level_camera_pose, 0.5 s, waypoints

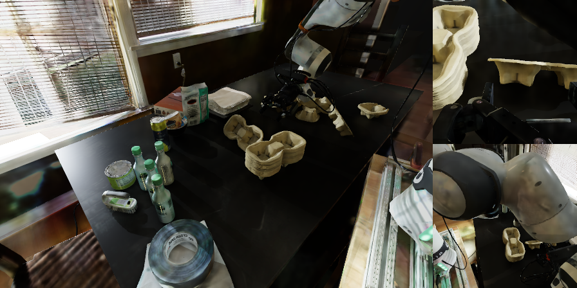R 201 433 785, -68 49 -54, -62 0 79, 85. Camera 540, -2 58 81, 100 4 0
R550608446432549446438500579085

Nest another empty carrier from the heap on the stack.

R537602444465589470442504581077
